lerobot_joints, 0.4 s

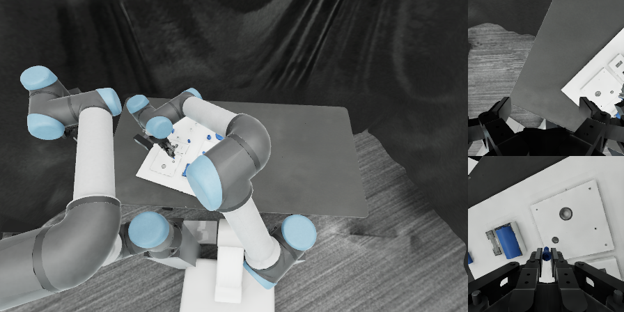R joints -137 -58 85 -100 -93 -98, 353 252 85, -18 -23 -96, 59 75 -29, 11. L joints -161 -104 113 -98 -90 -6, 320 500 274, 0 0 -100, 42 -91 0, 85. Camera -164 -27 1056, 46 0 -89, 2 -100 1
{"right_j1.pos": -136.7, "right_j2.pos": -58.0, "right_j3.pos": 84.5, "right_j4.pos": -100.0, "right_j5.pos": -92.5, "right_j6.pos": -98.0, "right_grip.pos": 13, "left_j1.pos": -161.4, "left_j2.pos": -104.4, "left_j3.pos": 112.7, "left_j4.pos": -98.4, "left_j5.pos": -89.9, "left_j6.pos": -6.2, "left_grip.pos": 100}

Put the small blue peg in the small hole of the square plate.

{"right_j1.pos": -136.2, "right_j2.pos": -55.8, "right_j3.pos": 85.1, "right_j4.pos": -102.6, "right_j5.pos": -92.5, "right_j6.pos": -98.2, "right_grip.pos": 0, "left_j1.pos": -161.4, "left_j2.pos": -104.4, "left_j3.pos": 112.7, "left_j4.pos": -98.4, "left_j5.pos": -89.9, "left_j6.pos": -6.2, "left_grip.pos": 100}
